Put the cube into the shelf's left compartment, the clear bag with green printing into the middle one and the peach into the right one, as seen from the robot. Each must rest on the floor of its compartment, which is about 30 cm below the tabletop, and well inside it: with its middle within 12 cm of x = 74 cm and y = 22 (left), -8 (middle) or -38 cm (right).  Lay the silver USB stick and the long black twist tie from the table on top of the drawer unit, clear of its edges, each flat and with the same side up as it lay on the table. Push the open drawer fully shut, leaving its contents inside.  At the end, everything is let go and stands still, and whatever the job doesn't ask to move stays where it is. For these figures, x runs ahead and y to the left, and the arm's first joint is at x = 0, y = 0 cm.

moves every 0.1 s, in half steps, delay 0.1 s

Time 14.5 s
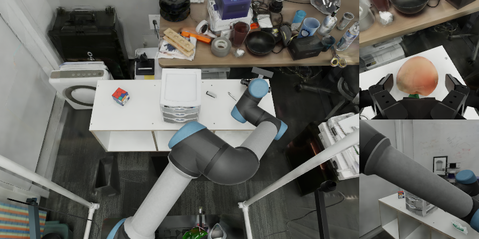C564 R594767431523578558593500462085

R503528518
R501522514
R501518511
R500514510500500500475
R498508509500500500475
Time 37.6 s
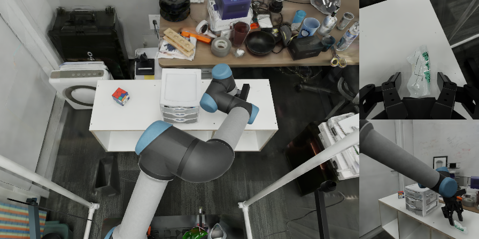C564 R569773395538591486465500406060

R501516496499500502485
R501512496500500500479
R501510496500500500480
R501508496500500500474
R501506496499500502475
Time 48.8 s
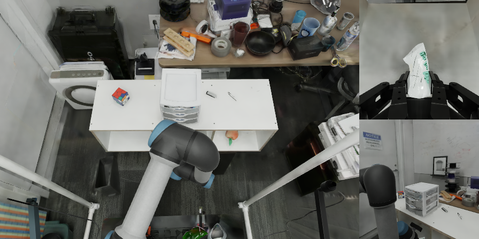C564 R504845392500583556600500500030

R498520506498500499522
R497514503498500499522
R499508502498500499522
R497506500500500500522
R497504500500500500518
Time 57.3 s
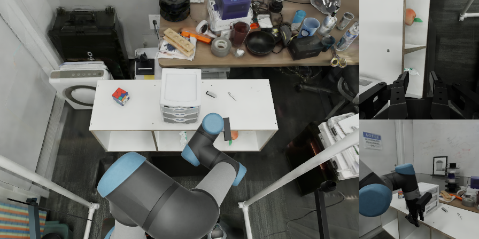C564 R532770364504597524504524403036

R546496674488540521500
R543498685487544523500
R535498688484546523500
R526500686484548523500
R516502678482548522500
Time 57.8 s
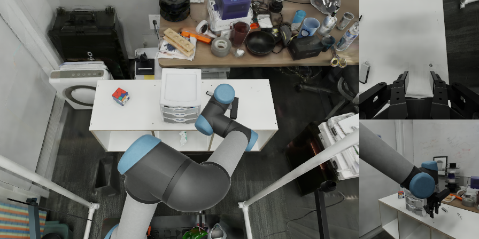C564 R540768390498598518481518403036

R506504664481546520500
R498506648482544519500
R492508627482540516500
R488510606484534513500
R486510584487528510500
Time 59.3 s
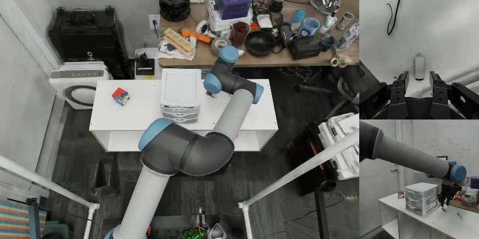C564 R540768424488599507448500414036

hold
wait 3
R497510503
R495520503
R493522505
R493528505
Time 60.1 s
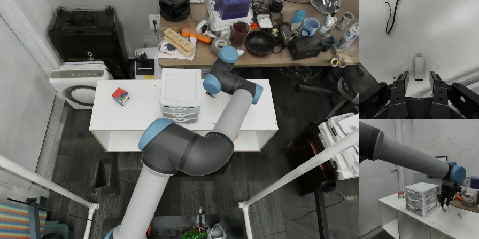C564 R539769424488599507448500414036

R495532503
R494534501
R496528499
R494526501
R493524502
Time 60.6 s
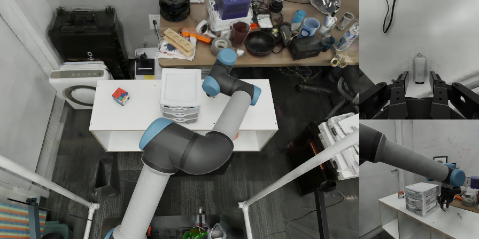C564 R539773424488599507448500414036

R494520501500500500492
R494516501500500500492
R497512500500500500487
R498508499500500500487
R500506497499500502490
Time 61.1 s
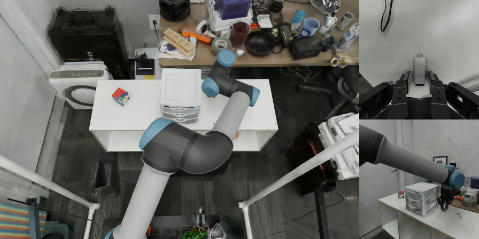C564 R538775425489599507448500414028

R500504497499500502491
R500504497499500502488
R501502498500500500490
R501500498500500500480
R503500500500500500481
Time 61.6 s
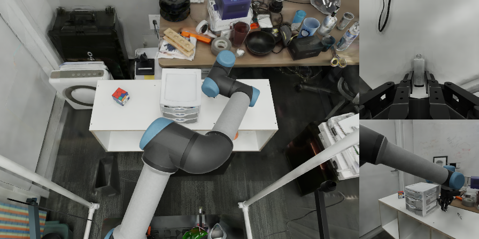C564 R538776425488599507448500414017

R503496497500500500484
R503494497500500500484
R503482497500500500484
R503472497
R503460497
R503448500
R503450503
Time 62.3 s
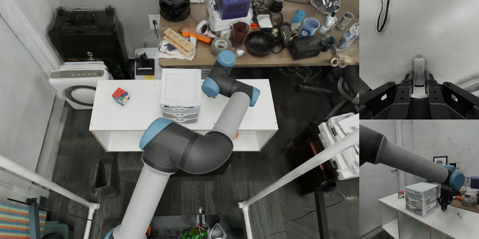C564 R538775424488599506449499414016

R505458504
R505466504
R505472504
R505476504
R503478505
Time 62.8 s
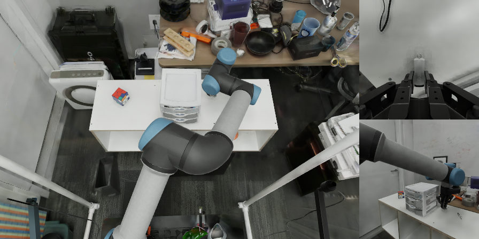C564 R538772423487599505449498414016

R503480505
R505484504
R503490503
R502496501
hold
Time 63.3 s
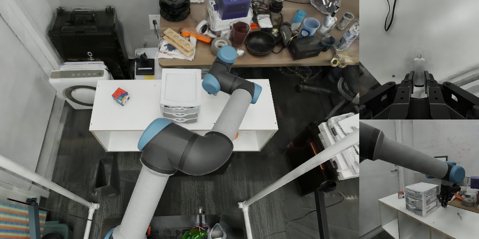C564 R538769424488599507448500414016

R500504500
R498506499
R498506499
R498506499
R498506499
R498506499
R498506499
R498506499
R496448486502494501490
R485324452504482498490
R468206409508472496490
R470226416508474496490
R474286430507480498490
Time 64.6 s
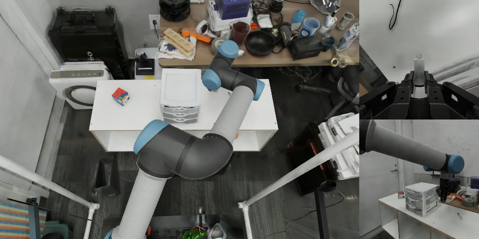C564 R537753420488599508453501412016

R473316432505482497490
R481378451504488498490
R487416466503492500490
R492448478
R497470487
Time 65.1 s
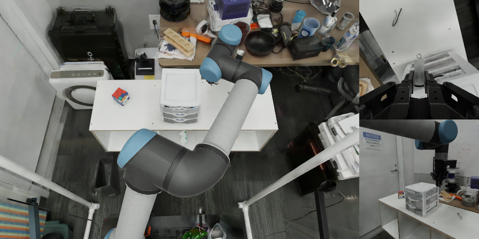C564 R534728411489599509461504408016

R498482493
R498488496
R500492497
R498496499
hold
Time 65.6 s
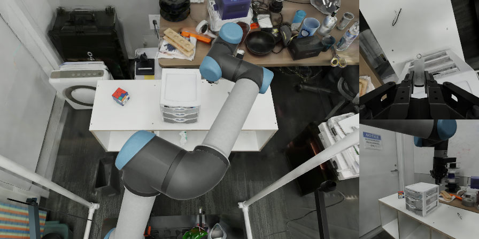C564 R533725410489599509462504408016

hold
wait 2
R454504493498494499490
R356508471494478501490
R264512442492462501490
R284510446493464502490
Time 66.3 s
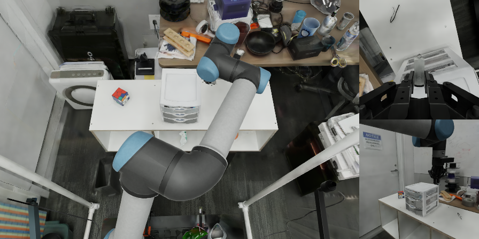C564 R527725409488599508465504407016

R292512439493466502490
R359508455494476501490
R409506470497484500490
R449502484497492500490
R474502491
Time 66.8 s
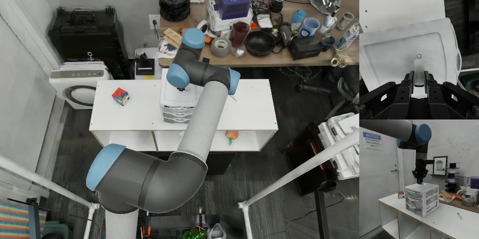C564 R500727401486599503479500402016

R487500497
R494500498
hold
hold
hold
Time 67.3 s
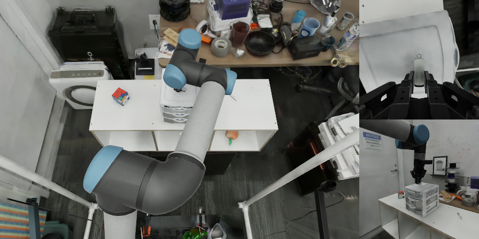C564 R498727401486599502481500402016

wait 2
R502510501
R502520501
R502528501
R502530501
R502532501
R502528501
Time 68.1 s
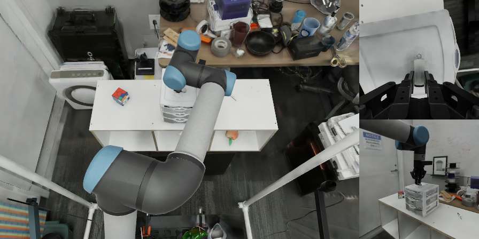C564 R498729401486599503481500402016

R502522501
R502518501500500500514
R502514501
R502512501500500500516
R502510501500500500516
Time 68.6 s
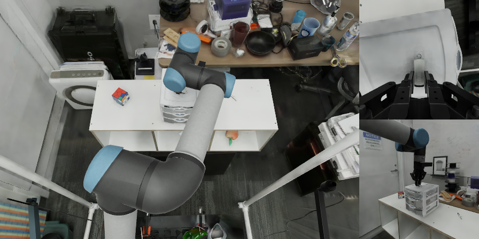C564 R498731401486599503481500402018

R502494501500500500512
R502480501
R500470500
R502460501
R502450501
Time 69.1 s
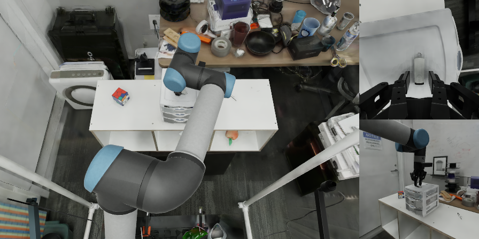C564 R498731401486599502481500402032

R503446503
R502454501
R502462501
R502470501
R502476501
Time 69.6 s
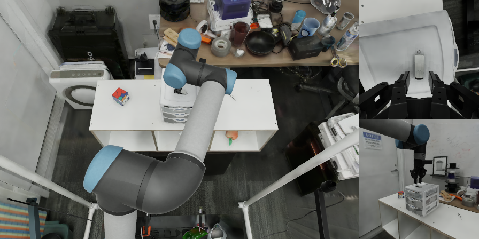C564 R498727401486599502481499402032

R502478501
R502482501
R502486501
R502492501
hold
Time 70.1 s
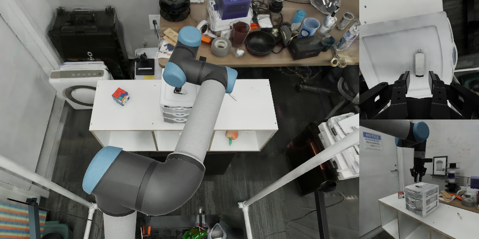C564 R498724401486599503481500402032

hold
R500504500
R500506500
R500506500
R500506500
R500504500
R498504499
R500506497
R500506497
R537508512498512499500
R623514538494542495500
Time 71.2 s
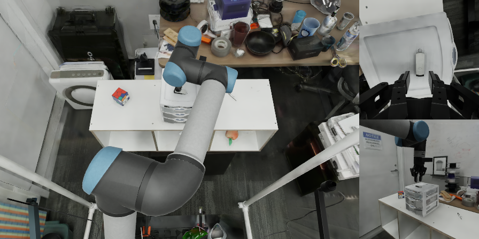C564 R498724401487599503480500402032

R708524558492570491500
R693520554492564491500
R690520546492564491500
R632514528495544493500
R584508517498528496500
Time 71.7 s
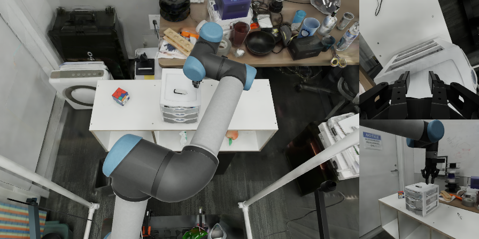C564 R521727407491600503455498411032

R548504511500516497500
R523500506500508500500
R512500504
R506498502
hold
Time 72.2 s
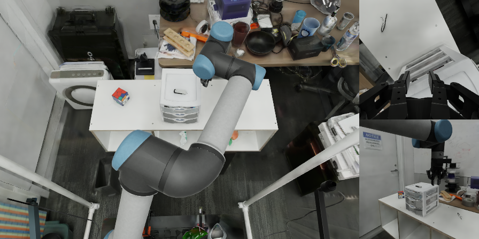C564 R529727409492600503447498415032

hold
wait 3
R520522514498506499500
R574578542497524495500
R641656571495546491500
R633644564495544491500
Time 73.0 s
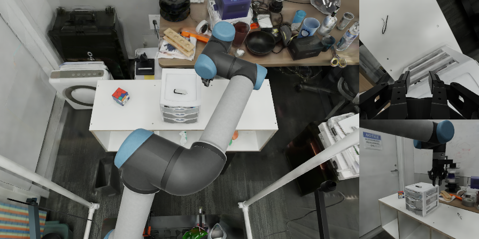C564 R532730411493600502444498417032

R674698572493556489500
R633654552496544492500
R650682547496548492500
R630664536496544492500
R599626524498532493500
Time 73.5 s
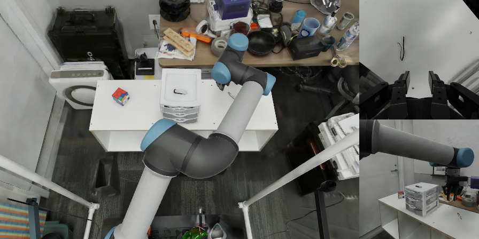C564 R554756420498600501425499434032

R565584515498522496500
R536548506500512497500
R519524502500506497500
R510510500
R506504502
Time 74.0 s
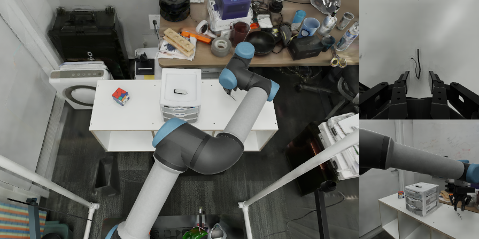C564 R564768423500600500418500443032

R504502501
hold
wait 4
R497510500
R497520500
R496530502499502502500
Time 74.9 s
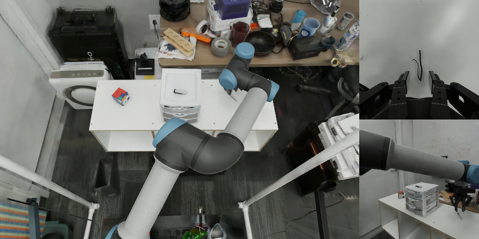C564 R565769423501600500417501444032

R496536502
R496538502
R496532502
R495526503502500501496
R492522506
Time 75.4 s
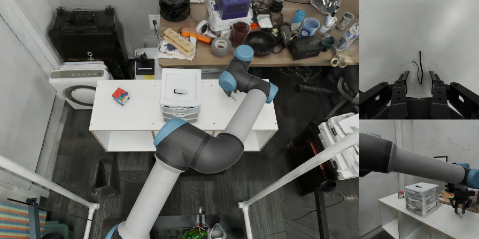C564 R565773423500600499417500444032

R493518505502500501491
R493516502500500500491
R493514499499500502490
R494510498499500502491
R494510498499500502492
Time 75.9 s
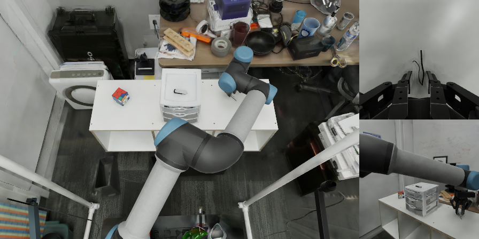C564 R565775424500600500417501445024

R494508498499500502493
R494506498499500502493
R495506496499500502493
R495504496500500500490
R497504497500500500491
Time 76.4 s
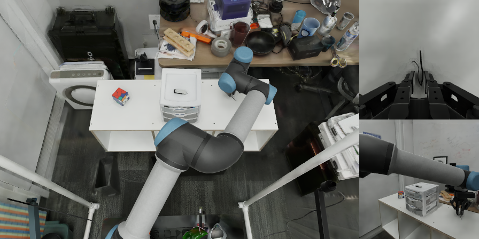C564 R565776424500600500417500445014

R498502499500500500487
R500498500500500500488
R499492494500500500491
R501492496500500500491
R501480496500500500491
R500468497
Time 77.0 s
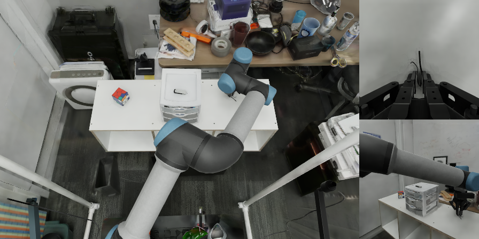C564 R564776423500600500417500445009

R501456498
R503446500
R503448503
R505454504
R506464505
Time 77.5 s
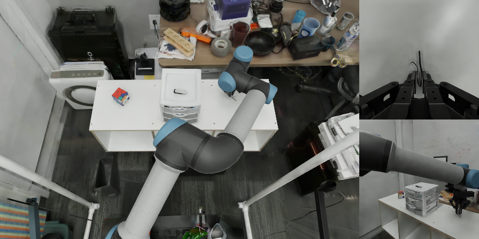C564 R563773422499600499417498445009

R506470505
R506474505
R506478505
R505482504
R503490503
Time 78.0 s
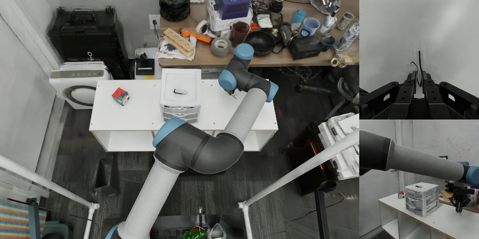C564 R564770422499600499417499445009

R503496500
hold
R501506498
R500506500
R498506499
R498506499
R498506499
R498506499
R498506499
R498506499
R479478501500498500491
R428410500501490498491
R359324493503480497491
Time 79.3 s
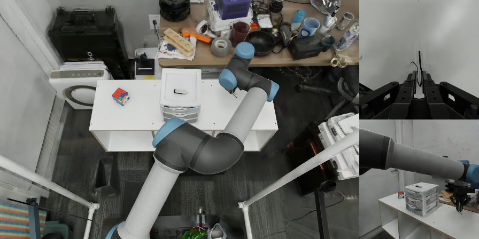C564 R564768423500600500417500444009

R369332494503480497491
R323280480503474497491
R363328481503480497491
R344312466503478497491
R363334463503480497491
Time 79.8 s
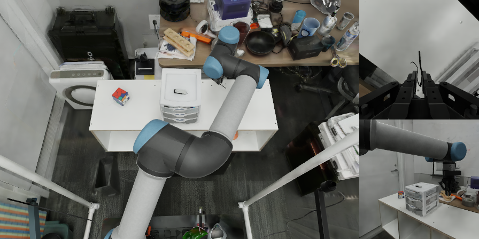C564 R544744422501600501423502436009

R396374470501486498491
R430414479501490498491
R459448487
R478470492
R488482496
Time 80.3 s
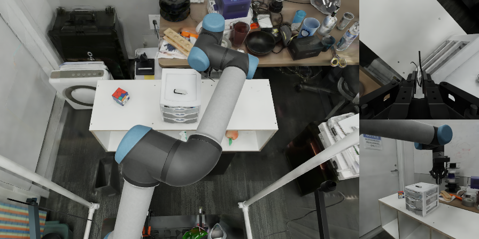C564 R530727418502600502427503431009

R493488497
R497492497
R498494499
hold
hold
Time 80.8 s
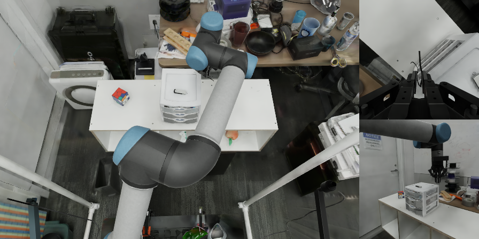C564 R528725417502600502428503431009

hold
hold
R440506500499490502491
R327512491495472503491
R271516484495462503491
R295514483495466503491
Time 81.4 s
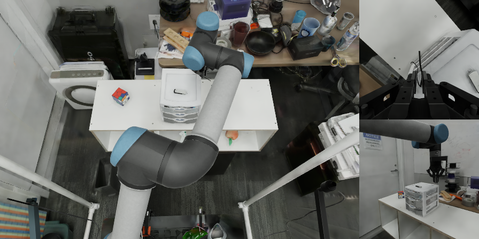C564 R521726417502600501431502428009

R352510485497476503491
R415506490499486502491
R457502496499492502491
R480502499
R490500500
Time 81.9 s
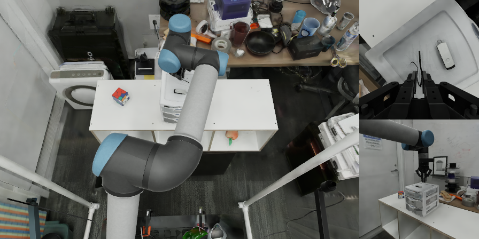C564 R500727415500600500440500420009

R496500499
hold
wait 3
R503512500
R503524500
R503528500
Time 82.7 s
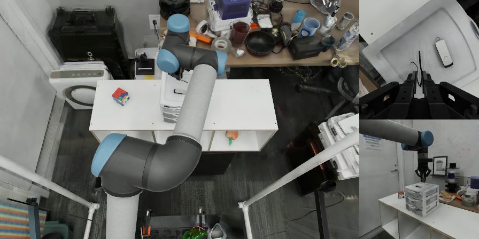C564 R499727415500600499441499419009

R502530501
R503528503
R503524503
R503520503
R502518501500502500514
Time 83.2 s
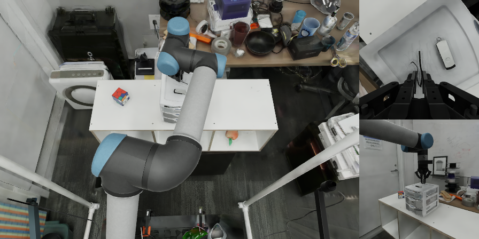C564 R499730415500600500441500419009

R502516501
R502514501500502500516
R502510501500500500516
R502496501500500500510
R502484501
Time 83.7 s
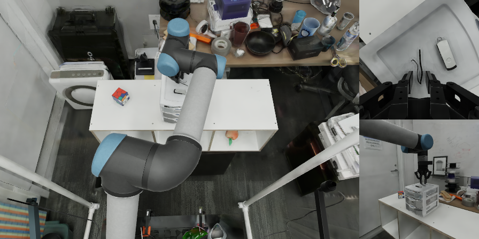C564 R499731415500600500441500419024

R503476500
R497466503500500500540
R491460505500500500540
R485454509500500500540
R480450509500500500540
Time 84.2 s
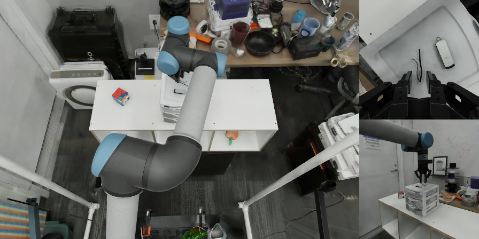C564 R499728415500600499441500419031

R476450511500500500540
R480460509500500500532
R480462509500500500520
R480464509500500500520
R478462511500500500510
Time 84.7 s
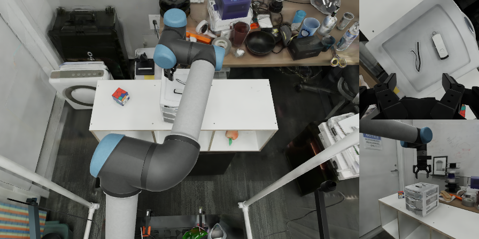C564 R496722416500600500441500420079

R476460511
R474458513
R478466511
R484476507
R491484505
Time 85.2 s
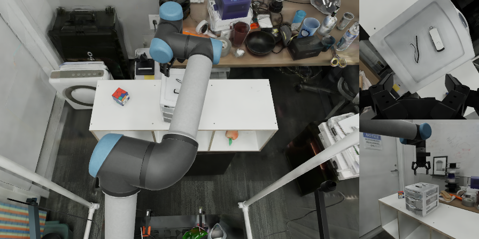C564 R493716418500600500440500420085

R495492503
R496496502
R497498503
hold
hold
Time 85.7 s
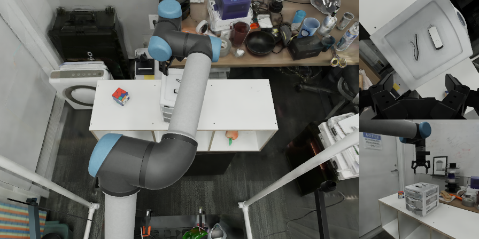C564 R492715418500600500441500420085

hold
hold
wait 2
R496504502501496498500
R485516509504488495500
R468536518506472489500
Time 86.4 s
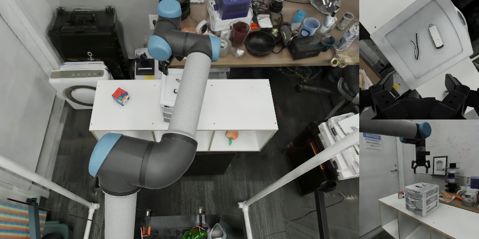C564 R492715418500600500441500419085

R446558528508456484500
R421580537512438476500
R396600542514422470500
R374616544516408464500
R353626538516396459500
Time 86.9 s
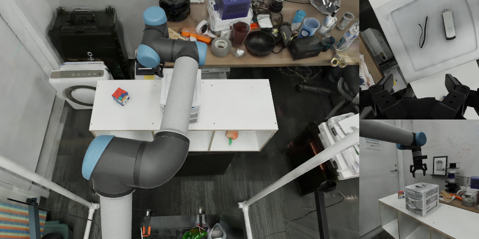C564 R483723423508599506463509408085

R335632528515388453500
R324632514514384447500
R315628496515384443500
R313622480514386442500
R315612461514392439500
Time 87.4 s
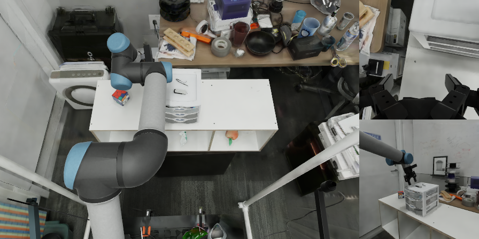C564 R458742428524594524522519404085

R325600446512400440500
R340586434511408442500
R359572426510420446500
R382558427508432452500
R406544434506446461500
